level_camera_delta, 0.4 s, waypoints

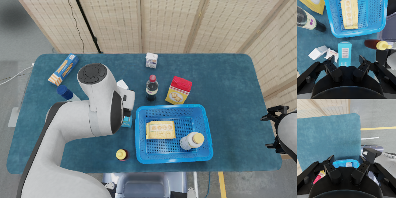R 429 549 91, 0 100 0, -9 0 -100, 84. L -123 649 187, 1 100 -1, -10 -1 -99, 85. Camera 848, 2 93 36, 100 -2 0

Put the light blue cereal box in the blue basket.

R500500500500500500501 L481494512502504501501
